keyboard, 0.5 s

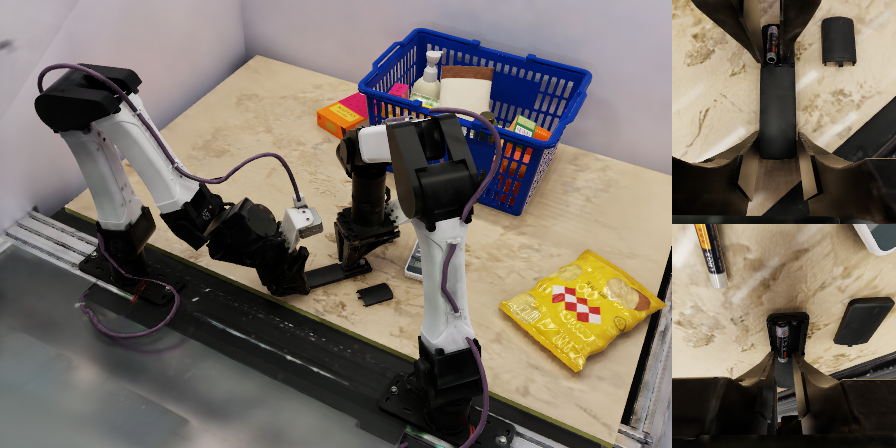R 25 923 908, 1 100 -3, 36 -3 -93, 21. L -60 931 868, 76 57 30, 37 1 -93, 38. Camera 950, 0 68 74, 100 0 0

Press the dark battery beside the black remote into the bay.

R> a1 r4 i1 x1 L> x38
